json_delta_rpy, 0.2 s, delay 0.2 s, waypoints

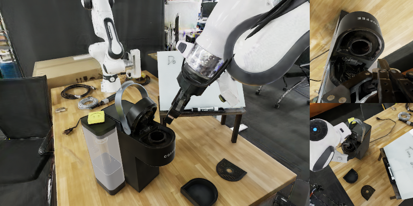R 503 56 368, 39 23 -89, -44 90 4, 0. Camera 217 403 669, 61 -63 -48, -73 -68 -4

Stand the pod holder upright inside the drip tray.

{"arm": {"position": {"x": 13.0, "y": -10.2, "z": -15.9}, "rotation": {"roll": -4.8, "pitch": 5.4, "yaw": -3.6}}}
